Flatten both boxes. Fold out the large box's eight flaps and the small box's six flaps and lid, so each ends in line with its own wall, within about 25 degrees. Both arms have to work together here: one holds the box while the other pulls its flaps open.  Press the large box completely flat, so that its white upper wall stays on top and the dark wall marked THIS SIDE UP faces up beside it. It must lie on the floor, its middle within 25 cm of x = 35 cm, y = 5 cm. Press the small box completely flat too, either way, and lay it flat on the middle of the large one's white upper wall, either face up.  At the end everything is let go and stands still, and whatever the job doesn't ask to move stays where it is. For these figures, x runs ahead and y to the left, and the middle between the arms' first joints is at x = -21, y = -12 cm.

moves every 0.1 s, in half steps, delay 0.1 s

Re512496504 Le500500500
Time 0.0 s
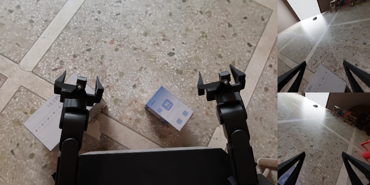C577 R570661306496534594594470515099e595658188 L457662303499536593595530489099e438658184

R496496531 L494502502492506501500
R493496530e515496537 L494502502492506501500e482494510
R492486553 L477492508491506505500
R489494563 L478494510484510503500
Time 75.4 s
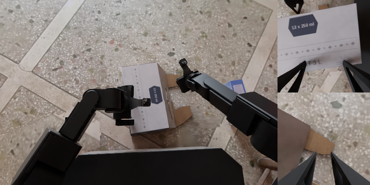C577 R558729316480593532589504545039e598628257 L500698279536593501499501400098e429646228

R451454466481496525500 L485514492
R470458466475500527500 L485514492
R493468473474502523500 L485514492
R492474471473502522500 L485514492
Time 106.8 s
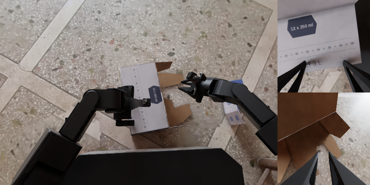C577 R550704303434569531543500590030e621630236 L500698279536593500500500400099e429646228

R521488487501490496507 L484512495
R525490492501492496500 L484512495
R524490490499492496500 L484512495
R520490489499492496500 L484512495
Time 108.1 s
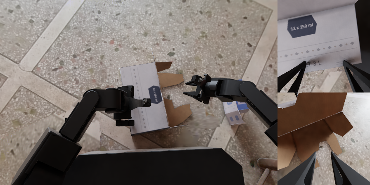C577 R554701299433571523532499595039e625626237 L500698279536593500500500400099e429646228

L484512495
L484512495
L484512495
L484512495
L484512495
L472488505
L460464518
L457456529
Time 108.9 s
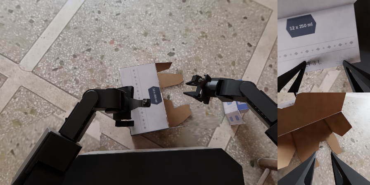C577 R554701299433571523532499595039e625626237 L499698278535594497499497400099e428646228

R499482496491512492508 L437462532509496501500
R498466494485522486508 L426472518508498499500
R488462489494514494505 L430480513506498500500
R484462484490516495508 L453484511500486500500
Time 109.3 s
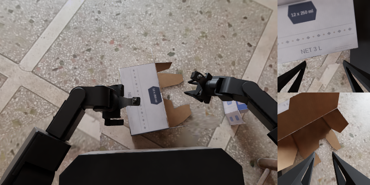C577 R555697300441577524541503591046e626626235 L488695279533594497499497400099e422643227

R487458481484524489507 L475482513497478497500
R484444484485524488511 L479486511494470496500
R478440484486524490508 L471486514492464496500
R478442484485526488512 L467488515491464497496e474488485
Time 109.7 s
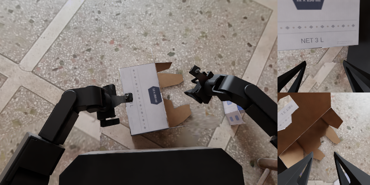C577 R555688298457587525561507579059e628626232 L483696278535594496519489402099e418642223

R475444481484526489508 L468488517491462497500e473486488
R471442482484524491511 L466492518491464499495
R463442485485522492508 L477490514491466497500
R463438489485524492512 L480492517490464495500
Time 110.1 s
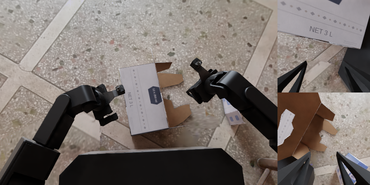C577 R556679294475595518578508562073e626627233 L479697279537593495544478413093e416642220

R468432498489524491508 L485490524492464494500e488494496
R469430502490524491511e477474563 L487492525492462494500e489492499
R470436498488524489508e482452578 L484496522491466499500
R475436494484518484512 L480494522491464497495
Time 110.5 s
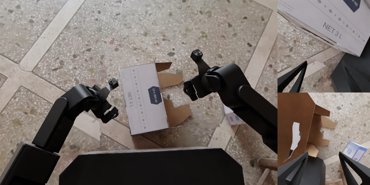C577 R554668294486598513590507544085e622624241 L478698281540592497562471427093e416643217

R478440491484522484508 L485496520490464495495
R472446492489518480510 L492494520490464495500e499500498
R468456494490516482507 L503490522491462492500e501500504
R441482486491506492500 L498490520492470496500
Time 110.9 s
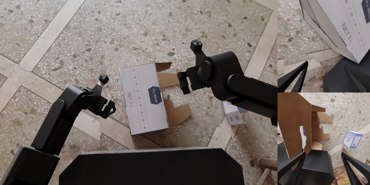C577 R551657292498600503597501524097e617605260 L474701283542591498579463451088e417644215

R412494483 L500488519494474494500
R420502482e429484545 L504488518496476493500
R433518489e435488539 L506486519496472493495e503500503
R439526501506496498500 L503486520492468494495e500498506
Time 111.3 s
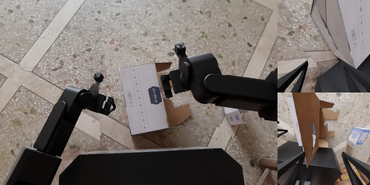C577 R538657289500600499597501523099e606599270 L473702284543590500586459471087e418645214

R453528492 L497486518497482499500
R477550489 L499482522501484496500
R499570496e488524496 L501482521496478495500
R504588494495504497500e489530493 L505484521496476493500e503500508
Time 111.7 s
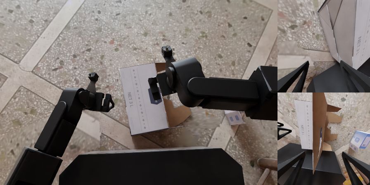C577 R530662289498600502597501526099e599601272 L472704284543590500590458488084e418646214

R537556502496502495500 L507486521496472493500e503500508
R561532505 L497488522493470498500
R560514509 L501482523498480494500
R562512509 L511478521504492492500
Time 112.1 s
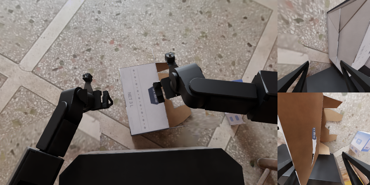C577 R540672290502600501597498525099e604603269 L471705285544590502589456510084e419646214

R556512504 L506480519505496496500
R553512501e542486482 L504480518505498496500e489490512
R565524504e545488477 L504480518505498496500e487488513
R563528511 L495482516
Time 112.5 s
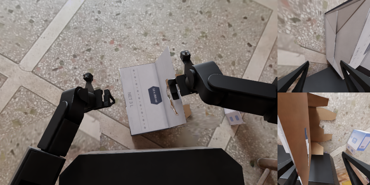C577 R548674291500600501597500525099e613601265 L473705285547588502588453512084e420647214

R556528509 L487482519507498502500
R561542505497506497500 L491488511
R553556501 L496494506
R548554499496506499500 L497496503e487488511
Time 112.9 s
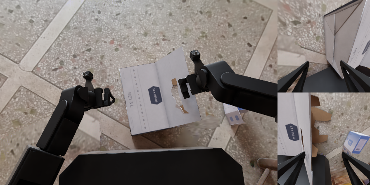C577 R559680294499600502596500528099e619601261 L472703287546589504588454510083e419646215

R546560499497506497500 Le487488511
R539568502
R532562500497504497500 L506502498
R524560496495506497500 L508502497
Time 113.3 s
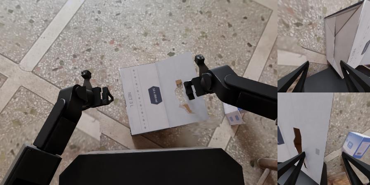C577 R565689294500600502596500527099e621604258 L471702288546589505588454511083e417644216

R513560500 L508502497
R509544497 L506500498
R496524493 L504500499
R467486490501498502500
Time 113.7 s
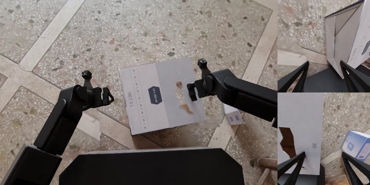C577 R570697294501600501597498524099e621607257 L472703287546589505588454511083e417644216

R446466484503498503500
R437460481502494506500 Le492492509
R425474483508492506492 Le492492509
R420488481513494506492 L490500501
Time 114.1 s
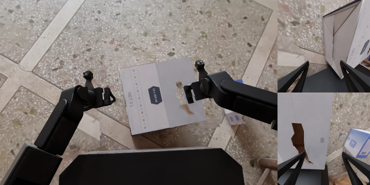C577 R565693292502600502597498523098e620608257 L474703287547588505587453511083e417644216

R408498463509492508490 L489498504
R406506453507490508485 L494498502
R408508453507492508488
R415508453506494506500
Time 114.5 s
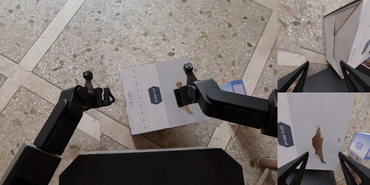C577 R550691288499599513597498524076e613613259 L472703287546589505588454510083e417643217

R413506453506492506490
R413506453506492506492
R420506455506492506495
R442506465504494505500
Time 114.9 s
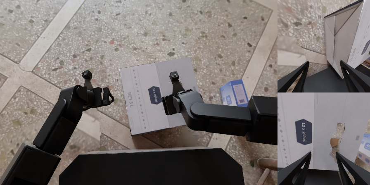C577 R538692283497598519597498526066e606618260 L472703287546589505588454510083e416643217

R454506469501494504492
R458504476503496503492
R453504472503496503494 Le494492508
R454504471 Le494492508
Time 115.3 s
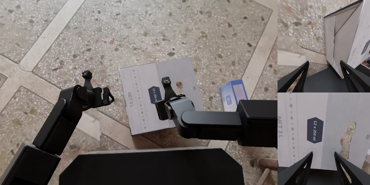C577 R532692279495597523596498527058e600622261 L472702287546588505588453511083e416643217

R462504475
R469502483501496502500 L504502499
R471504482 L504502499
R470504479501496504500 L504502499
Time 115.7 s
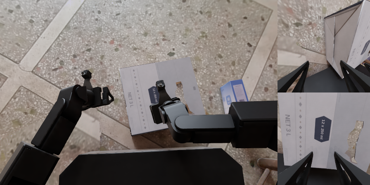C577 R527692277495597524596498528057e596624261 L472702288546589505588454511083e415642218

R470504480 L504502499
R473506477 L504502499
R477504482
R483502487
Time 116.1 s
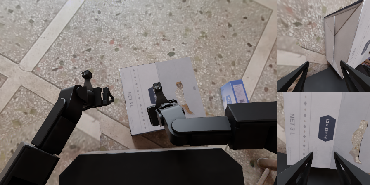C577 R525692276494597525596499528057e594625261 L472702287546589505588454510083e415642218

R485502488
R485502488
R485502488
R485502488
R488502489
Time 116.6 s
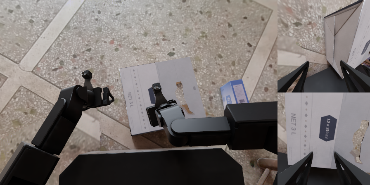C577 R524692275493597525596499529057e594625261 L472702287546589505588454510083e415642218

R494502496
hold
hold
Le482480516
Le469460534
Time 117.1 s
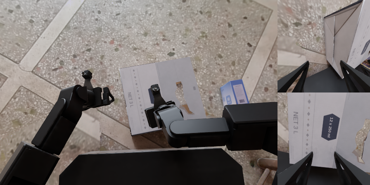C577 R523693274493597525596500529057e593626261 L475702287549587505586451512083e414640219

L481502500500504506500e459446541
L481500500e460442543
L496504495e468440549
L501504491e472436554
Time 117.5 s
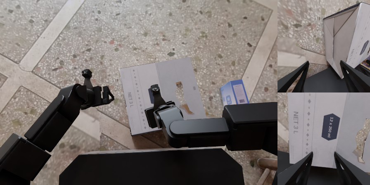C577 R523693274493597524596500529057e593626261 L473702288547588505588453509083e409632227

L492504494e471430558
L485502499e474424561
L487504498
L488506496
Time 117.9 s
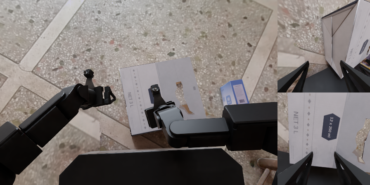C577 R523693274493597524596500529057e593626261 L473702288547588504588453508083e406625233

L494506494498494501500
L494504494
L496498501
L501496502
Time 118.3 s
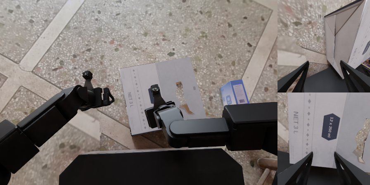C577 R523693274493597524596500529057e593626261 L472703288546589505588454510083e405622235

L504500499
L501502496
hold
hold
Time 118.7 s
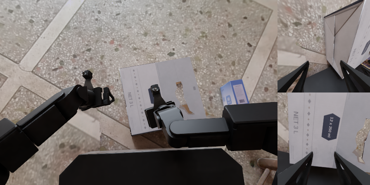C577 R523693274493597524596500529057e593626261 L472703287546589505588454510083e405621236

hold
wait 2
R502510499502496499500
R504520501503492501500
R509526497 L520522504
